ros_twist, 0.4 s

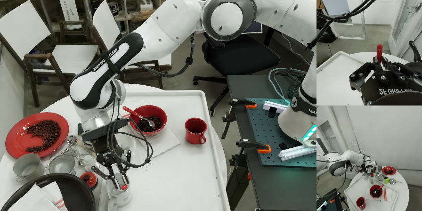R 584 231 184, -46 77 -44, 86 51 -2, 15. Camera 461 573 875, 3 -70 -71, -100 -5 0

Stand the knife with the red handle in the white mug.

twist: {linear: {x: 0.003, y: -0.006, z: -0.014}, angular: {x: -0.01, y: 0.00, z: 0.01}}
gripper: {position: 0.000}
